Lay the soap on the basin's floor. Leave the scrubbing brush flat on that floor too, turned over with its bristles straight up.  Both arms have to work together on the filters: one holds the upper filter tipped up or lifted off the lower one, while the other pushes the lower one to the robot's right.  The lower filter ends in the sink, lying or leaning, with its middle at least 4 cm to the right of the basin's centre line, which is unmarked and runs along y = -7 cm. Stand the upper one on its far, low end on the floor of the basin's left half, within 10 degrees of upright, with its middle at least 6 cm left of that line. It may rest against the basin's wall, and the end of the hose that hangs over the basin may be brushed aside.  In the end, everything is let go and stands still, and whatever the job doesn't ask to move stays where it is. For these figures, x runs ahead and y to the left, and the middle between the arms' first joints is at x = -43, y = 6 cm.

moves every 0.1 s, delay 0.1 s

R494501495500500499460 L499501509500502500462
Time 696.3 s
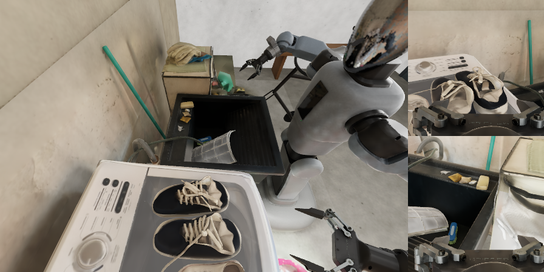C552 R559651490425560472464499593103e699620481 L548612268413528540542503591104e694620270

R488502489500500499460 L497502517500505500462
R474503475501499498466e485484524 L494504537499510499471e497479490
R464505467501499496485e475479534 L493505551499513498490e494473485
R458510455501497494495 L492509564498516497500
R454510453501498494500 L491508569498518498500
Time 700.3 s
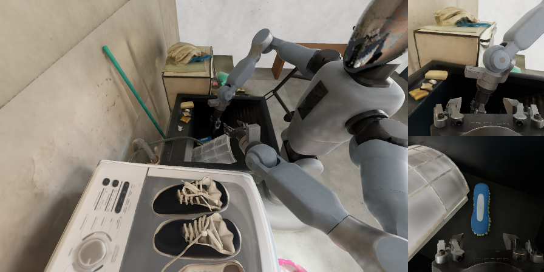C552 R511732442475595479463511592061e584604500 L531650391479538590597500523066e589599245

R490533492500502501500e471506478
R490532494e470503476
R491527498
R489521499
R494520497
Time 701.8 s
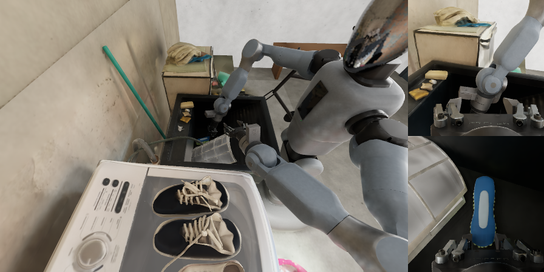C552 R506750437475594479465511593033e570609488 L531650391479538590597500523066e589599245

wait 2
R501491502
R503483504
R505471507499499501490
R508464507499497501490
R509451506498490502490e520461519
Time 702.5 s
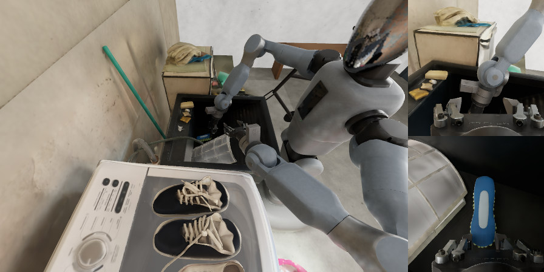C552 R507742440475594478464512593033e574603492 L531650391479538590597500523066e589599245

R511441504496484503490e526457520
R512433505496481505490
R513432503495479505490
R514431493493473506490
R513431490493470507490
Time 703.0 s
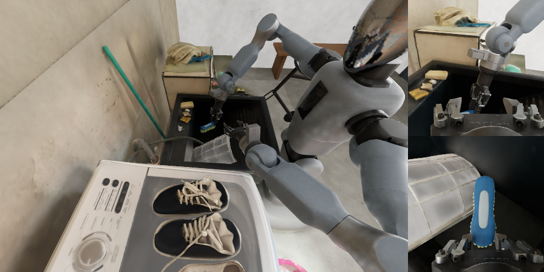C552 R513711441478590463435514574033e588585502 L531650391479538590597500523066e589599245

R513436483493467508490
R512440479492465509490
R512444477492464508490
R510446479492464508490
R507452478493466508490
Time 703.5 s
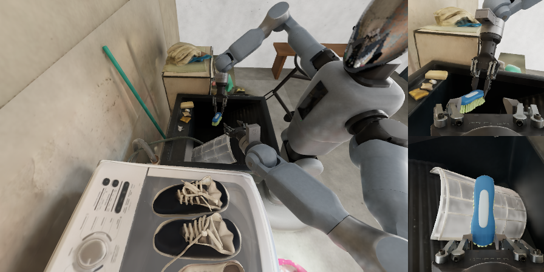C552 R521680431498581442402511518033e596575504 L531650391479538590597500523066e589599245

R504460480494470508490
R502474484495479506490
R500484489497486504490
R502495496499494501490
hold
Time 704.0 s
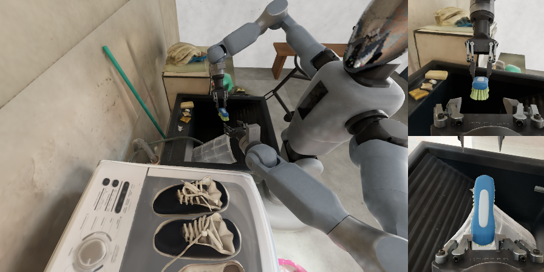C552 R523665423515576437403500477033e590571499 L531650391479538590597500523066e589599245

hold
hold
hold
L498502507500501501489
L496503514500501501489
L494505524500501501492
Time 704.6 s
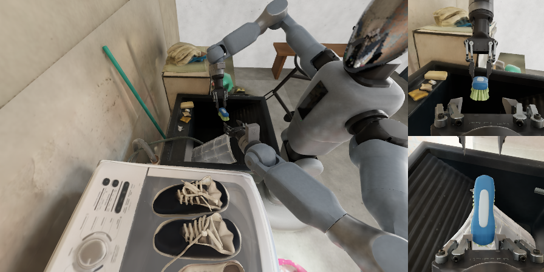C552 R523664423515576437403500477033e590571499 L530650393479538590597500523061e587600247

L492507530
L493509530500501500500
L493509526
L494508521
L495507518
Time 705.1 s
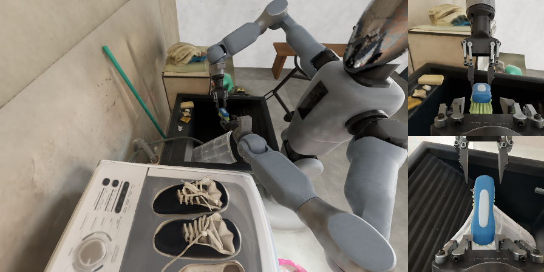C552 R523665423515576437403500477033e590571499 L527654406480538590598501521056e574602255

L497504509500500500462e490497509
L498501502500500500462e496495503
L499500499500500500471
L500500500500500500488
L500500500500500500489
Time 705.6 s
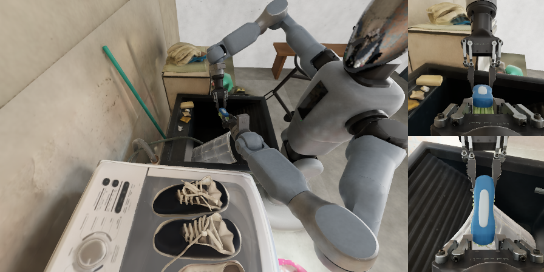C552 R523665422515576437403500477033e590571499 L526656410480538590598501521029e570602259

L500500500500500500489
L500500500500500500489
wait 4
R500500500500500500537
R500500500500500500537
R500500500500500500529
R500500500500500500511
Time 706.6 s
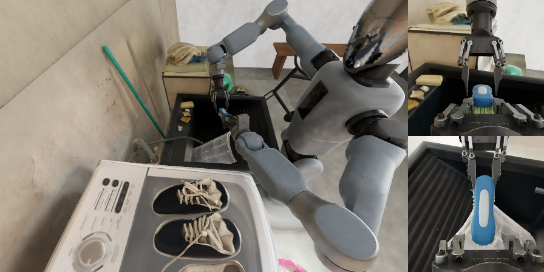C552 R523665423515576437403500477062e590571499 L526656410480538590598500521029e570602259

hold
hold
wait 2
R499494502502500500500
R499488504505500501500
R497476505510500503500 L500500500499503507490
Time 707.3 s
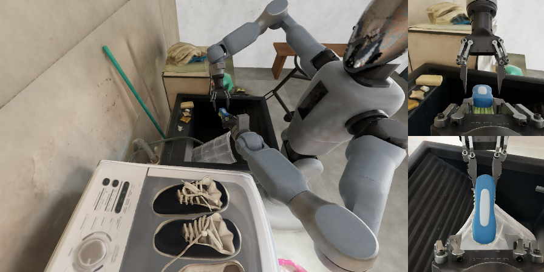C552 R523664423515578439403501477068e590570499 L526656410480538590598500521029e570601259

R498470506513500503500 L500500500498506513490
R497472504510499503500 L501500500495510523490
R498479503508499503500 L500500500493513531490
R499490502504500502500 L501500500492516539490
R500495499 L502501500491519544490
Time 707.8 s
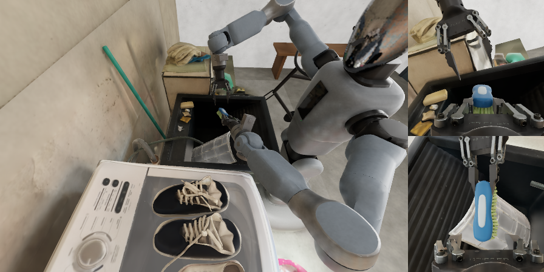C552 R522653426512587453403501478068e593562497 L526655410480538590591541503029e569599259

L502501500490520547490
L500500500490520549490
Re499494496 L500500500490520549490
Re499493496 L501500500489520549490
L500500500489520549490
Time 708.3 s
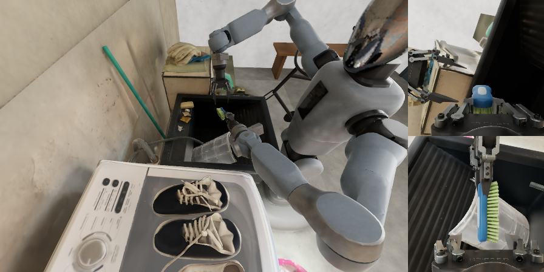C552 R522652426511587453403500478068e594561497 L526655410480537591520592467029e567592261

L501500500490520549490
L501500500490521549490
L501500500490520548490
L500500500491518546490e498490504
L501500500491518543490e498491504
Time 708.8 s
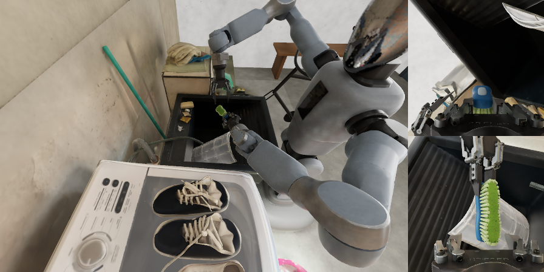C552 R522652426511587453403500478068e594560496 L526655410480537591429559460029e565585264

L502500501492515536490
Re499494496 L500499501494513531490
Re499493495 L501500500495510523490
L500500500496507518490
L499499500498503510490
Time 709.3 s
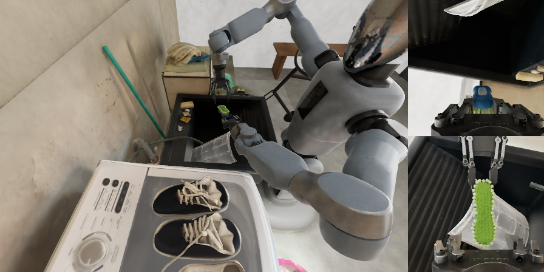C552 R522652426511588453403500477068e594558495 L526655410481537591403504477029e565581266

hold
hold
hold
hold
hold
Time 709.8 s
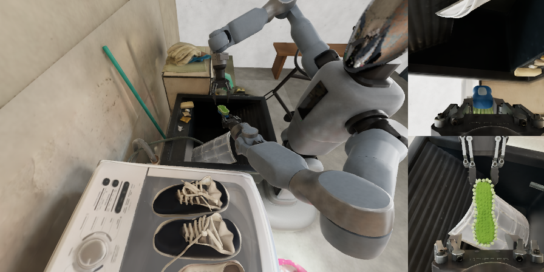C552 R522652426511587453403500478068e593558495 L526655410480537591402499479029e564580267

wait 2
R500508496500500500493
R500516491501500500493
R503522488501500499494
R503523488
R503514494500500499461
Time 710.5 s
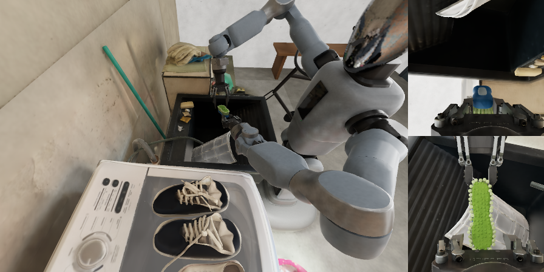C552 R522658423510588453402500478062e591558494 L526655410480537591402499479029e564580267

R503506498500500499461
R500501500500500500471
R500501500500501500482
R500501500500501500482
R500501501500500500482
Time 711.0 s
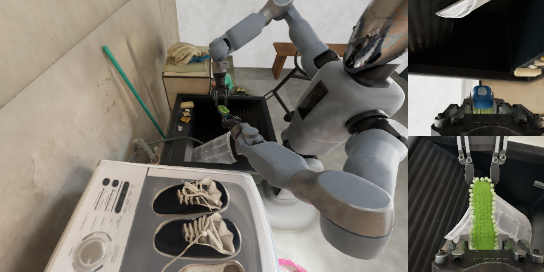C552 R523660421511588453402500478041e590559493 L526656410480537591402499479029e564580267

hold
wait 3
L500500500501500500523
L500500500501500500523
L500501500500500499518
L499502499499500499506
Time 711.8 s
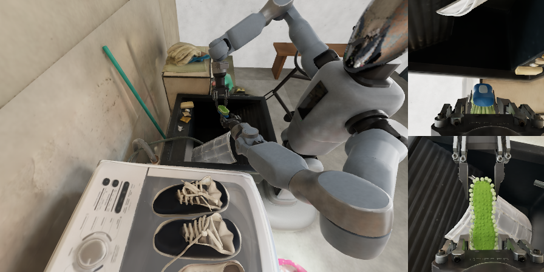C552 R522661422511588454402500478041e590559493 L527655410480536591402499479048e564580267

L499502499
hold
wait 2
L501497492
L503494484
R499502507501501500490 L506490472501497496478
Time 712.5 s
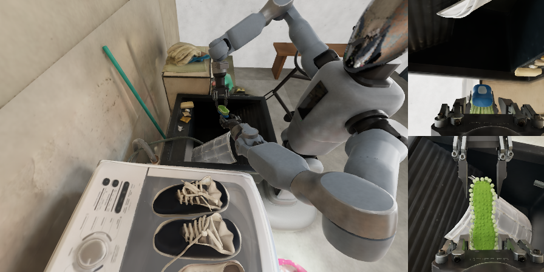C552 R523660422511588453402500478041e590559493 L526655408480537591402499479051e566580265

R499505514503502500490 L509488465502494491478
R497513527507504501490 L506493474505487479484
R496520534509506501490 L503500488508482470500
R496534538513509501490 L503504494508480466500
R495545539517510501490 L503505494508480465500
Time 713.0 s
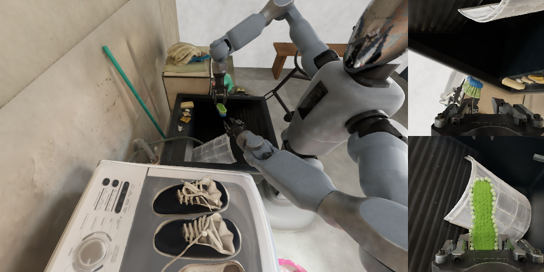C552 R521667433506592463401501486041e590560494 L527652396473538589415534459030e578582254

R498552535517509500490 L503503495508480466500
R499556531515508499490 L502504494508480467500
R500560524511506499490e477524496 L503503495508480467500
R499563519509505500490e476531498 L502504495508480466500
R500565510504503500490 L502503495508480466500
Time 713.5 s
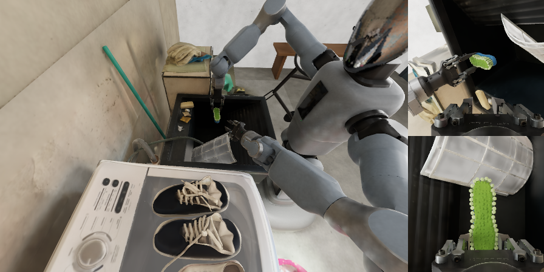C552 R518694449501599486400501501041e582565491 L526655392465544583473579446030e581586251

R501565505 L500503494508480467500
R500563504 L500508491506478468500
R500562504 L499513487505477468500
R500552502 L500529480500474470500
R500543502 L498543472495472472500
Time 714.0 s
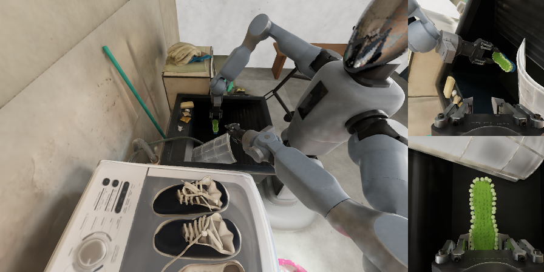C552 R518725452501599489400501503041e571583488 L525661386462557573544580459030e582588250

R498536500 L502548471492474475500
R499535500e492529495 L500547471491476478500
R500529500e495525496 L499535479494483485500
R500523500 L498524486496489491500
R498511499 L498511494498494496500
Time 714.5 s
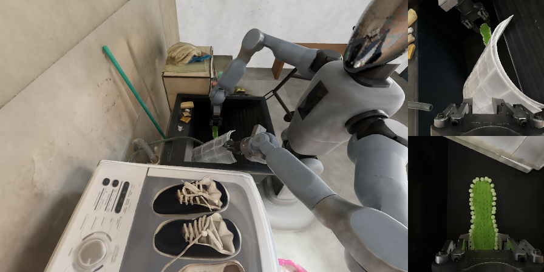C552 R518743452501599489400501503041e567595485 L525682373463579549583552478030e577591253

R499503499 L498502500
R498500499
R498500498
R499500498
R500500498
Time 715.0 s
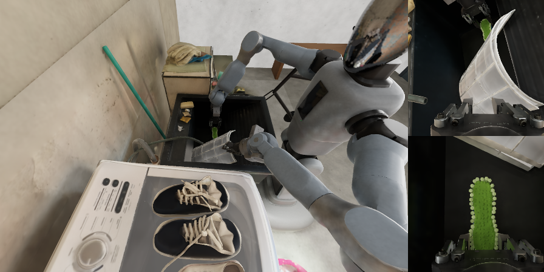C552 R518744453501599489400501503041e566597484 L525683372463581547585550481030e576592254

hold
hold
R500508498501500499490
R501515498
R501516499
R500513502
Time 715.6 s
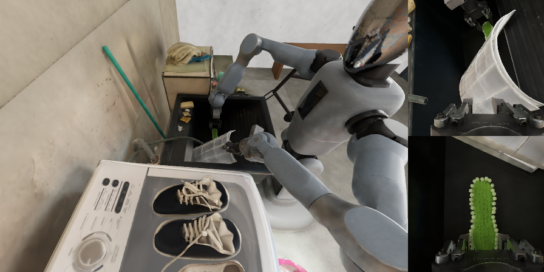C552 R518748451502599489400502503041e564599482 L525683372463580547585550481030e576592254

R498506501500500501519
R498502501500500500519
R499500501500500500515
R499500501500500500505
hold
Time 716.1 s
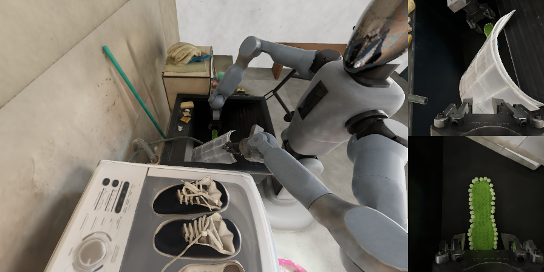C552 R518750451501599489400502502057e564601482 L525683372463580547585550481030e576592254

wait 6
R500492501
R500485501
R498468500500501501500
R499457499500502501500
R494446497498509502500
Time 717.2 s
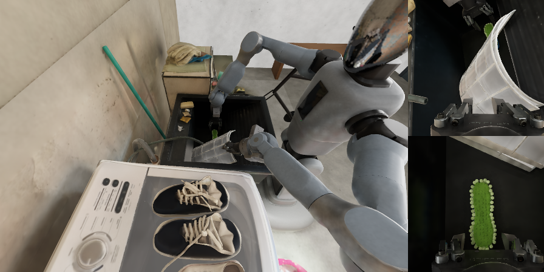C552 R518742452501599490400502504058e567596485 L525683372463580547585550481030e576592254

R492442496497516503500
R488437496495522505500
R486435493494526506500
R483435495494527506500
R480435495494527506500
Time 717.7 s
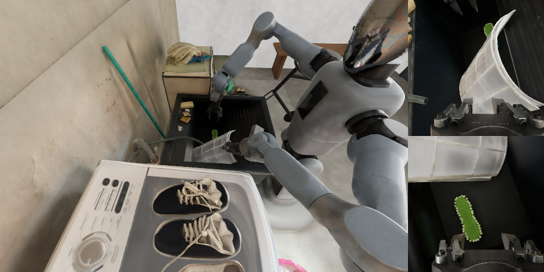C552 R513713452490598485408497540058e581581496 L525683372463580547585550481030e576592254

R473437499494528507500
R468440502494528507500
R461446507494527506500e502461489
R455450514496527506500
R449457519497527506500
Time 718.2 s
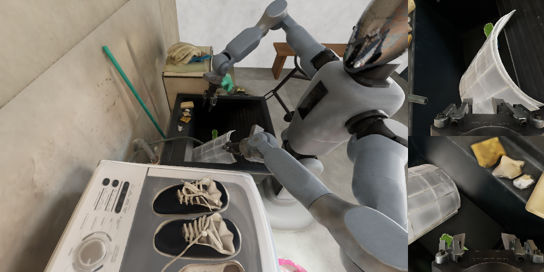C552 R498685452472595483440497580058e590571499 L525683372463580547585550481030e576592254

R447462519496527506500
R447477517497523505500
R449490514497519504500e472491475
R464502509498512502500e474490474
R475502510501508502500
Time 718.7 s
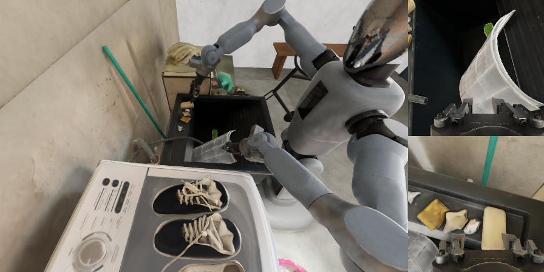C552 R474673458460591489477501597058e582565491 L525683372463580547585550481030e576592254

R489503506500504501500
R497502502
Re499496497
Re499496496
hold
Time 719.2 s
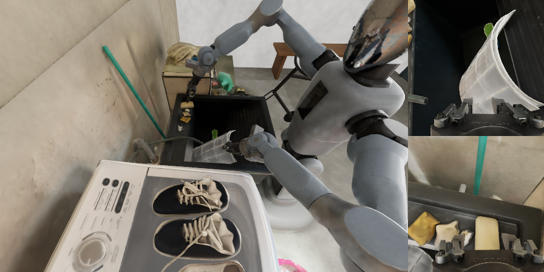C552 R470674460458590491482501598058e578564486 L525683372463580547585550481030e576592254

R499497500
hold
hold
hold
hold
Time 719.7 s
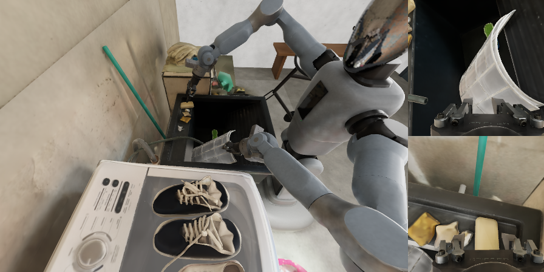C552 R469673460458590492482501598058e577563486 L525683372463580547585550481030e575592255

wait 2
R497508501 L503499506
R493515503 L505497512
R492523504e483503485 L511493526
R491524504e481503481 L514491535e472489527
R492521504 L517490540e467475537
R493520504 L515490537
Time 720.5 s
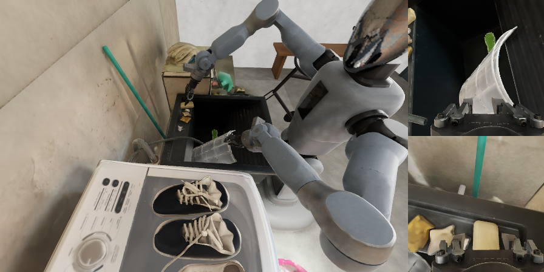C552 R465681461458590491482501598058e572564481 L528681383463580547585549482030e567590262

R494517501 L511492527
R494516499e487504486 L508495519e487478526
R496509499500500499475e490500488 L504498508e494486514
R500505502501500499475 L501498503
R501502503501501500481
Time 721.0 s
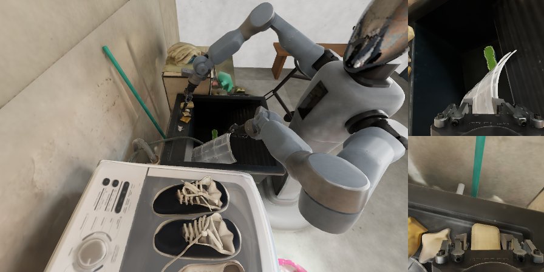C552 R463687460458590491482501598048e567567476 L532678394463580547585550481030e558579276

R501503501500501500489
R502503500500500500489
R502503500500500499489
R502502500
R501502500
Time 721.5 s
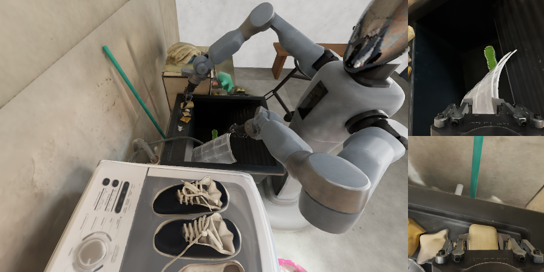C552 R462687461458590492482501598044e567567476 L532678394463580547585550481030e558579276

R501502500
R501502500
R501502500
R501502500
R501502500
R501502500
R503494500
R505486500
R514479498 Le500482509
R518475496500502501490e517472501 Le500476512
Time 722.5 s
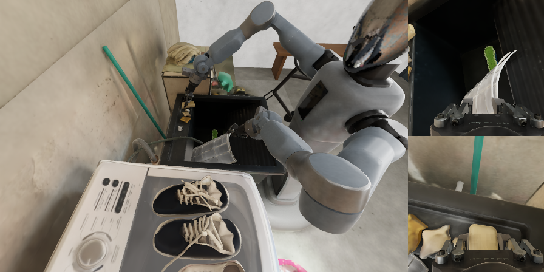C552 R465685461459591492482500598044e569565477 L532678394464580547585549481030e558578276

R537484489500504501490e524469505
R551492484500505501490
R558514478499506499490 L497509500e498482515
R554530477499507499490 L493516500501500501500e495480522
R535549479499506499490 L489518498
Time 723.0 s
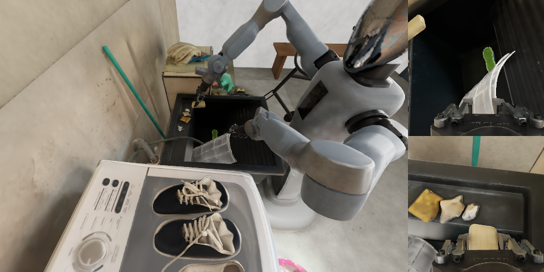C552 R485683456457590497493500600044e578556481 L532680394464580548585550481030e557572280

R517562484499505499490 L490517498
R506568487500504499490e468546496 L494515499e494491519
R501567489500504500490e470552495 L497513499e495486522
R498565490500504500490 L496510498
R498563492500503500490 L494509498
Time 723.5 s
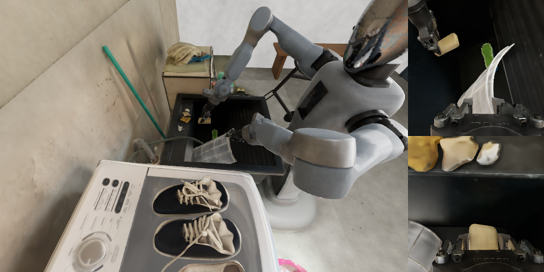C552 R492715449458591500502501600044e567574480 L531688395463580548584550480030e554570288

R495557494 L492508498
R496554498e487548492 L490507498500499501500e497488517
R494546499e492544494 L485505498501498503500e497488518
R494541500 L479503498501497506500
R493527499 L480501497503496508500
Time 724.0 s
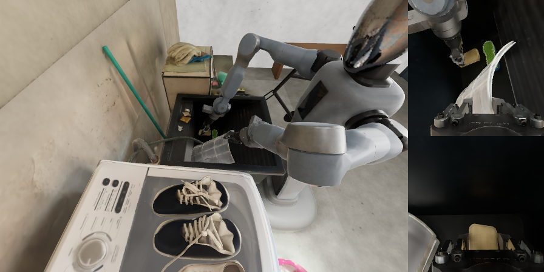C552 R492743447458591501503501600044e559596474 L527691395461578549583553482030e552570292

R494517499 L484500497504495509500
R494510500 L489499496504495509500
R495509499 L492499497503496508500e496502510
R496504500500501501517 L495501496502498504470e498495510
R495500499500501501517 L498500497500500501470
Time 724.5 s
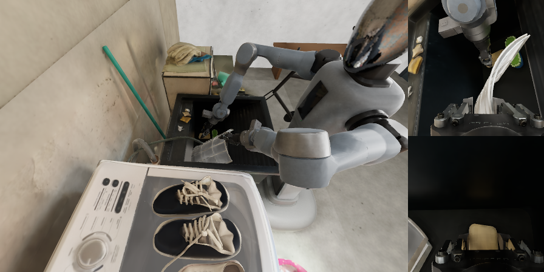C552 R492751447458591501504500600045e557604471 L522691395448569550576565490025e550575293

R496498499500500500514 L496498496500499501480
R496498499500500500505 L497499497500499500492
R496497499 L497500497500499500492
R496497499 L497500497499499500492
R497498500 L498500497
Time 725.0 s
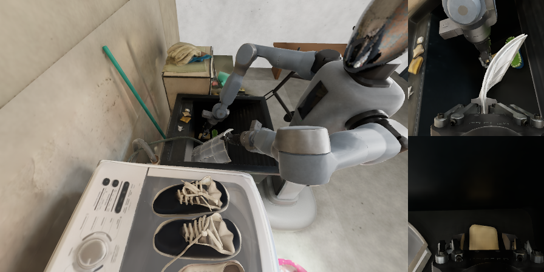C552 R492752446458591501504500600060e557604471 L521691395447568551575565491009e550574294

R497498500 L498500498
R498498500 L498500498
hold
hold
hold
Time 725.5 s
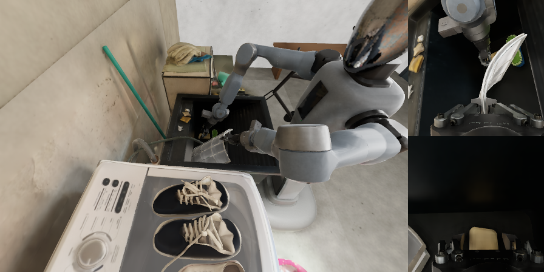C552 R491751447458591502504500600060e557604471 L521690394447568550575565491008e550572295

hold
L503503501500501498522
L506505501499502496522
L508503501498502495518
L506500502498502495506
L507498503498503495500e503486506
L506497502498502495500e504486506
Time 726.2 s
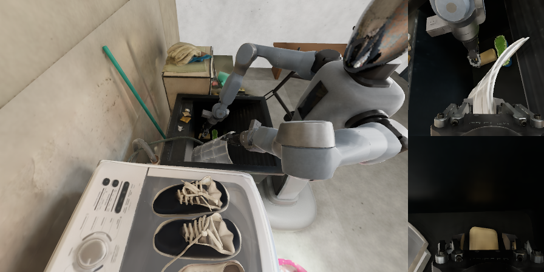C552 R491751446458591501504500600060e557604471 L525693394455574549580558486029e551570295

L507496501498502496500
L509496502498502496500
L511493503499502497500
L512491502
L513488501
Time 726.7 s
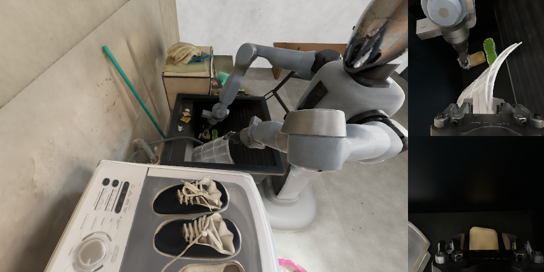C552 R491751446458591501504500600060e557604471 L529692394461579547584552482029e553564297

L512484501
L507477501
L503473501
L500474501e515477496
L500477501e514478499
